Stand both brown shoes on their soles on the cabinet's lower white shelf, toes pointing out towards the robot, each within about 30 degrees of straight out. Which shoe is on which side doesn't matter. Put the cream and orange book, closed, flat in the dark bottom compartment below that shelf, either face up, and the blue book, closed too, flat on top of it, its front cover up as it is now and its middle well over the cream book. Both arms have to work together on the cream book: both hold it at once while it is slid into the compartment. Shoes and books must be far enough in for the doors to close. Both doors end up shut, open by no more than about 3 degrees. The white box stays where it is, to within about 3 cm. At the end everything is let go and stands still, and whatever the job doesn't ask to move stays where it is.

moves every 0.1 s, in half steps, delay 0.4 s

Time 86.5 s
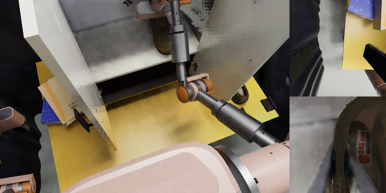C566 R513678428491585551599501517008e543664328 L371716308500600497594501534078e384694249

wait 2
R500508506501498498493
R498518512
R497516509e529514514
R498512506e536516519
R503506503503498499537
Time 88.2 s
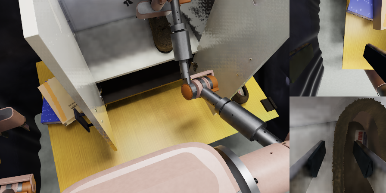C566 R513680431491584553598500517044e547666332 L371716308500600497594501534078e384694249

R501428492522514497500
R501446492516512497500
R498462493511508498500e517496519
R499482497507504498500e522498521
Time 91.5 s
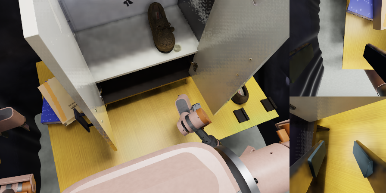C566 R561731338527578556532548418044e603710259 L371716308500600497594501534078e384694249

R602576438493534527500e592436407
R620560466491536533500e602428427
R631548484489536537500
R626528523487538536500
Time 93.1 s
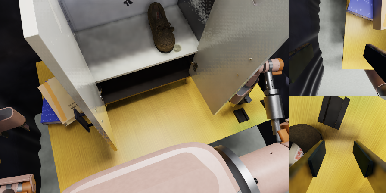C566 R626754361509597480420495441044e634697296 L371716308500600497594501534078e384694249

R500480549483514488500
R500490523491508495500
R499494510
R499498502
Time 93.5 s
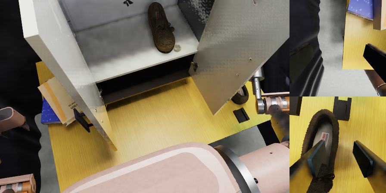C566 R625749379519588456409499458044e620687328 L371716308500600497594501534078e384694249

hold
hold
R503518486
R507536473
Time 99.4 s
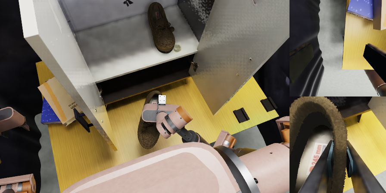C566 R520709338503580560600498497014e574707281 L371716308500600497594501534078e384694249

R430408531491476501490e438416603
R451428525494482498490
R467448516496488499490
R485476507498494499490e491472533
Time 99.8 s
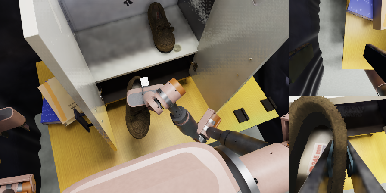C566 R500687347487583554597500524014e556694302 L371716308500600497594501534078e384694249

R495490502e502486524
hold
hold
hold
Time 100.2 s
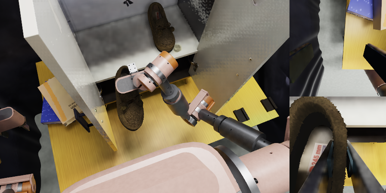C566 R493677350482585550594501533014e549684314 L371716308500600497594501534078e384694249

hold
R497498514e499496504
R490490552e495490509
R483482598e490478518
R483478640499500502490e485468524
R488480667e484462528
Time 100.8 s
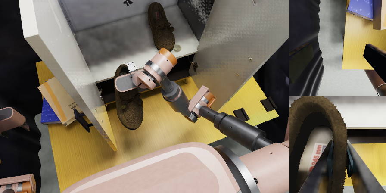C566 R493676351483585550594500533014e548682317 L371716308500600497594501534078e384694249

R496488681499498504490e482456532
R503500679499494504490e484452533
R507510663497492501490e485450531
R506520640497490501490e486452529
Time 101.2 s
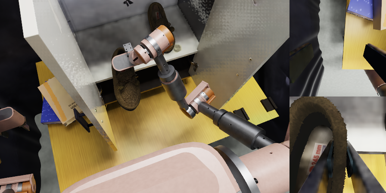C566 R489673377482585550594499535014e546676321 L371716308500600497594501534078e384694249

R500526610497488501490e490458524
R496524577497490501490e493468519
R496514543497492501490e496480511
R499506516e497492503
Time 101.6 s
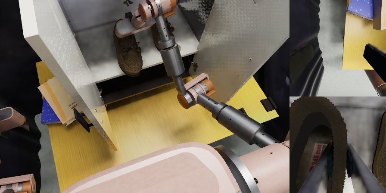C566 R490674407479585548591500541014e544669326 L371716308500600497594501534078e384694249

hold
hold
hold
hold
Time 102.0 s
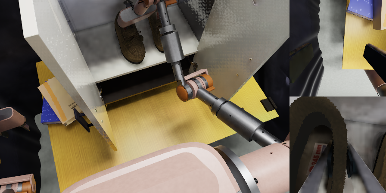C566 R490678421475586546588500548014e542663329 L371716308500600497594501534078e384694249

R498508506503500499490
R496516511
R497516509
R498510506e530506523
R499504502500502500531e528506523
R505502504501500498531
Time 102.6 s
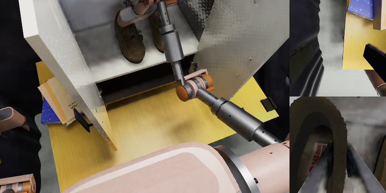C566 R489679422475585547588500548014e543663330 L371716308500600497594501534078e384694249

R504502501500500500519
hold
hold
hold
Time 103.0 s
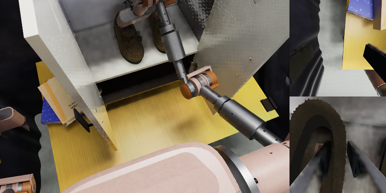C566 R489681423475585547588500547045e546664332 L371716308500600497594501534078e384694249

R499486497504504499500
R499472496509506499500
R500450494516510497500
R501436492520516496500e509500510
R500430489522516497500e514498515
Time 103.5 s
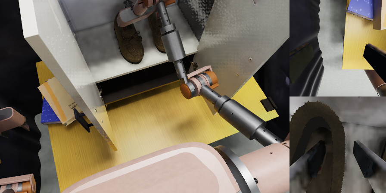C566 R489680423475584548589500546045e546664332 L371716308500600497594501534078e384694249

R503430492523514493500
R502446494518512496500
R498462495513508498500
R497482497506502500500e511496512
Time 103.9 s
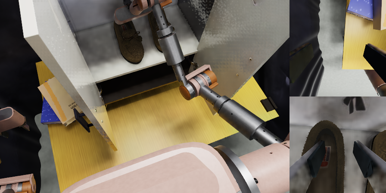C566 R488670421481579558592495538045e545664332 L371716308500600497594501534078e384694249

R499494497e514496513
hold
hold
hold
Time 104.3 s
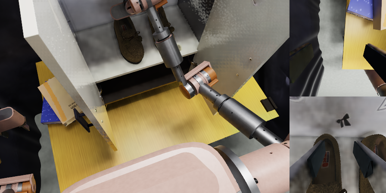C566 R488660420487572568595489530045e545663333 L371716308500600497594501534078e384694249

hold
R496502482497500503500
R491506465495498509500
R485510433492496516500
R479514408488494523500e515540480
R476514386486490529500e524552474
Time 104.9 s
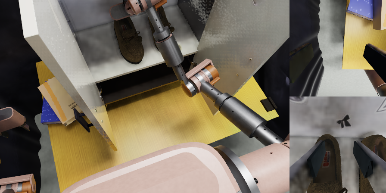C566 R489659420487572568595489529045e546664333 L371716308500600497594501534078e384694249

R482514377487488531500
R482516371486488533500
R482516371486488535500e524566445
R480520370484488535500e533564448
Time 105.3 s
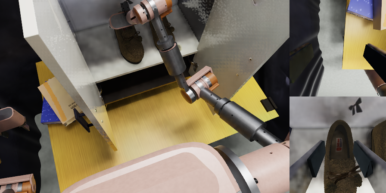C566 R485661402473574562594507534045e548671327 L371716308500600497594501534078e384694249

R481524373484486533500
R477528371482486532500
R475532371480486533500e537562420
R477530371478486533500e552560425
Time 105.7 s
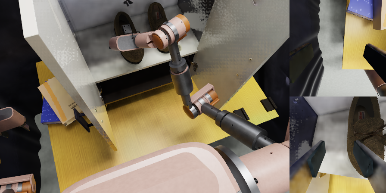C566 R481664376450570551586533538045e551684316 L371716308500600497594501534078e384694249

R481530373479486529500
R484524382482488528500
R486518394485488524500e560542432
R491512423488492517500e562528475
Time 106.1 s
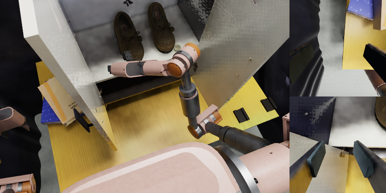C566 R476669353432563538573555540045e557695302 L371716308500600497594501534078e384694249

R497512448494494511500
R486506472498498506500
R476502483e513498530
R474498491e513494553
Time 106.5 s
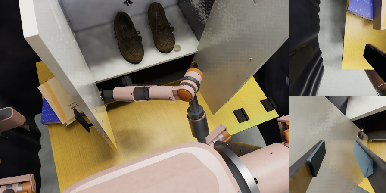C566 R473673331419553524558572537045e566704287 L371716308500600497594501534078e384694249

R475500493
R475502493
R474500491e499492534
R475500491e506490544
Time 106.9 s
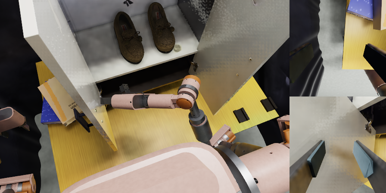C566 R470674325416550522555576536045e571706287 L371716308500600497594501534078e384694249

R477500494 Le509502503
R487500495 Le509502503
R496500499e500496511
R512512502499502504500e533508503
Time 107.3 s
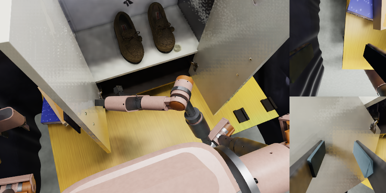C566 R464674324416550523555575537045e571704293 L371716308500600497594501534078e384694249

R523524502499506508500
R549546500498512512500
R566558498496516518500
R584572496493518519500
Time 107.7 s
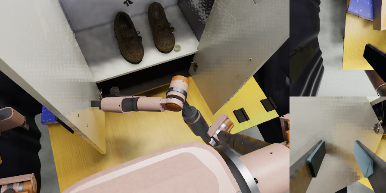C566 R463674324416549523554576536045e576705294 L371716308500600497594501534078e385694250

R594576492493518519500
R600578493493520519500 L505500510510508501500
R602578493493522519500 L510502518521514501500
R604580492492524516508 L519504532537524502500
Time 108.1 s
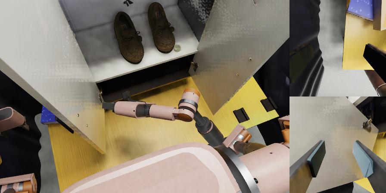C566 R474684324413539531547583530045e597709281 L371716308500600497594501534078e385695249

R606582493492524516508e621436383 L523504542549532504500
R606578493493524519508 L527504545554536504500
R609576491492524518505 L528504546556538503500
R611574486494522517507 L529506544554536502500e529536398
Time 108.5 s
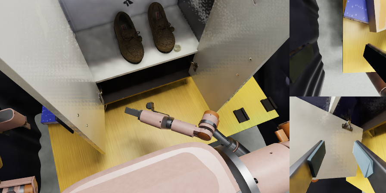C566 R492696323413528541539590521047e625706261 L372716311500600508596498527078e386697245

R613570485495522520506 L527506539552532503500e534530402
R614568483495520520507 L518506527538522501500
R615564481493520519505 L513506517525516500500
R615562481494518517506 L506504508513508500500
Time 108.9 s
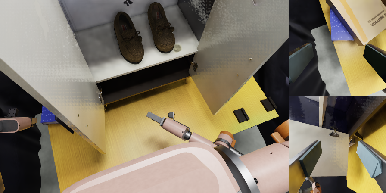C566 R513710323418517555528595512059e647693243 L378716322504589545600496498078e388704228

R614562483496518518505
R603556485497516516506
R590550485495514513500
R565536491497510509500 Le512502508
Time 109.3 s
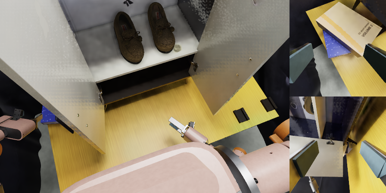C566 R539723319426506567512599504070e660681239 L382716328513574566598500481078e392707214

R546526495497506508500 Le512502508
R524514498
R507504498
hold
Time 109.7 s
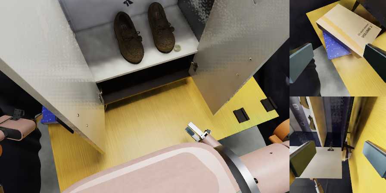C566 R555732317433501574503600501076e663677238 L382717328513574566598500481078e392707213

hold
hold
L504502501e502500501
L514504509503500497500e501502496
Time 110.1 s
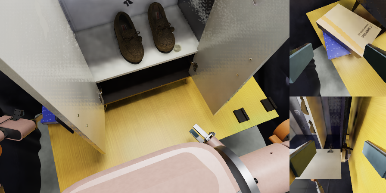C566 R560735316434500575500600500076e664677238 L382717328513574566598500481078e393708213

L528508518506500489500e506502489
L541514523510500484500e508504484
L553518529511498481500e510504476
L565522531512498477500e514504473
L574524532514498473500e516504467
L577526527516494467500e518504462
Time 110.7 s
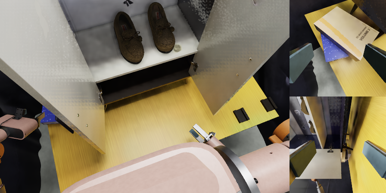C566 R560735316434500575500600500076e664677238 L386717331517570569598495481078e394708212

L581524524515492463500e521504459
L583524518514490460500e521504459
L579524515514488460500e521502459
L574524507512488460500e521500457
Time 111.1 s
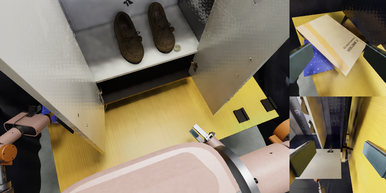C566 R560735316434500575500600500076e664677238 L400721338527558577596478483078e397709206

L566524500511486457500e521500457
L557524494509482456500e521498457
L550524490508482460500e521498459
L543524485506482464500e518496462
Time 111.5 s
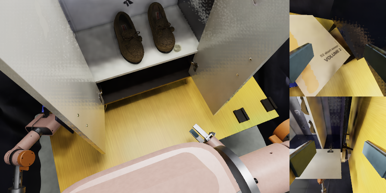C566 R560735316434500575500600500076e664677238 L414725341534543584589456487078e400709198

L532524481504482465500e516496465
L526524479502482469500e516496467
L519522481501484473500e514496473
L515518482503488480500e512496479
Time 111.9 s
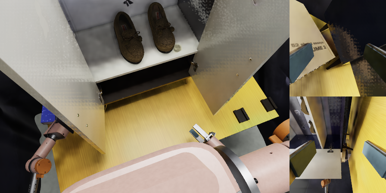C566 R560735316434500575500600500076e664677238 L425729341533526591573432493078e404709190

L509514486501490485500e510498484
L505510491500494489500e505498491
L504504495e501500496
hold
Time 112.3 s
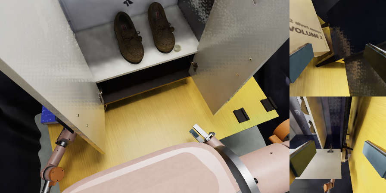C566 R560735316434500575500600500076e664677238 L429733337526518595558418499078e407708184

hold
hold
hold
L501500503e499500502
